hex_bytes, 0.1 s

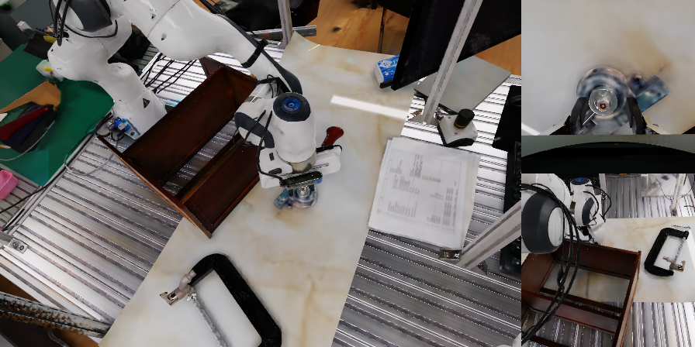R -30 753 411, -1 100 0, -99 -1 -16, 50. Camera 795, -16 84 53, 98 19 0

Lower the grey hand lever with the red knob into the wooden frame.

804801803800800800600
